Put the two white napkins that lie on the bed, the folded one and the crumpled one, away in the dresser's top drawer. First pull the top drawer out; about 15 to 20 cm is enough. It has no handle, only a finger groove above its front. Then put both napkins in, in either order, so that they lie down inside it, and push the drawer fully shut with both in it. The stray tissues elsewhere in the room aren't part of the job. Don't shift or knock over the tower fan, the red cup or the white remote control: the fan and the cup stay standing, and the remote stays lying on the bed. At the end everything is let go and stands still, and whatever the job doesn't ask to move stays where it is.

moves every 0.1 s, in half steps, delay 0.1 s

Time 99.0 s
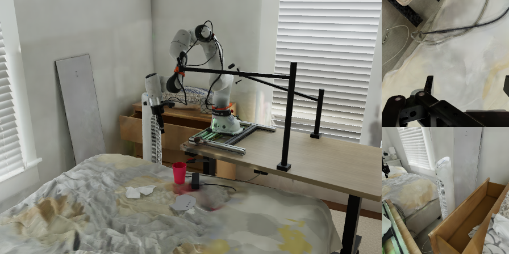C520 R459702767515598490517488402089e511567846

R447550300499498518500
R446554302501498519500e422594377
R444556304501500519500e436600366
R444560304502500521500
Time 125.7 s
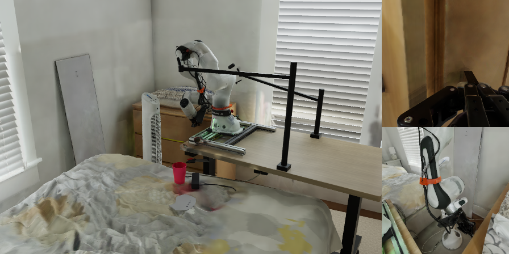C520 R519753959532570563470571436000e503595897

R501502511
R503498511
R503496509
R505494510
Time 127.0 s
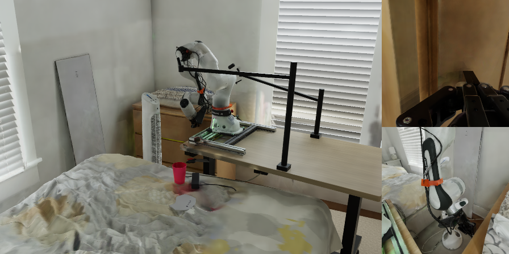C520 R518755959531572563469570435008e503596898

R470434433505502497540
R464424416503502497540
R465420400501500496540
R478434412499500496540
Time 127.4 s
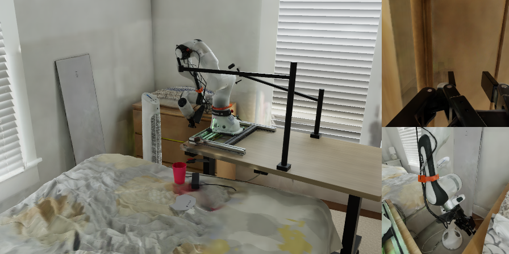C520 R513751955530571563467570437046e502593894

R493448433500500494539
R506462452500500494530
R510472461498500493520
R509476463498500493511
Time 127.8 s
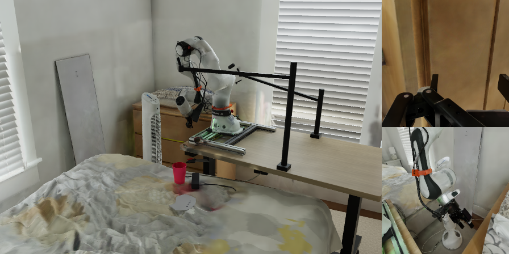C520 R511746949530571564467571437083e503588889

R508478465498498493500
R505478468
R503482476
R500488485
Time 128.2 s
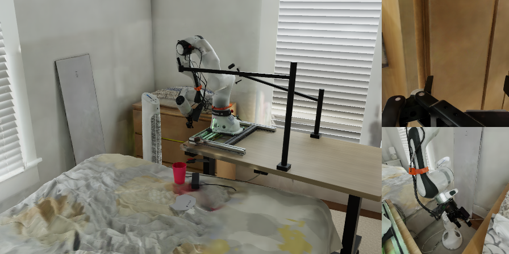C520 R512744946531571564469571437089e504586887

R501496496
hold
R501506504
R501506504
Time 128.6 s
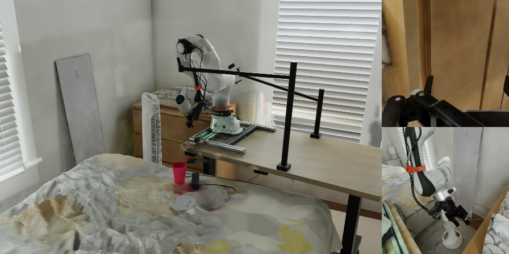C520 R512743945532570564470571437089e504584886

R501506504
R501506504
R501506504
R501506504
R501506504
R501506504
R501506504
R499506504
R499506504
R499504502
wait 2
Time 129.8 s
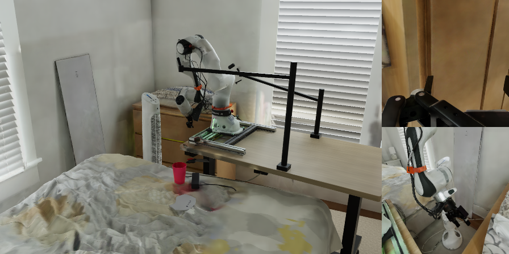C520 R512743945532570564470571437089e504585886

hold
hold
hold
hold
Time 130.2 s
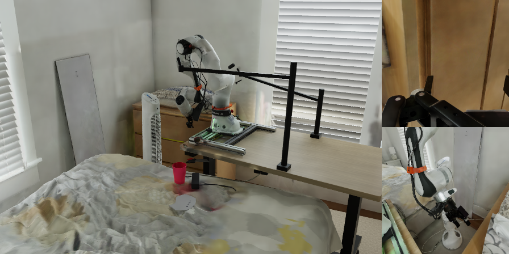C520 R512743945532570564470571437089e504585887

done
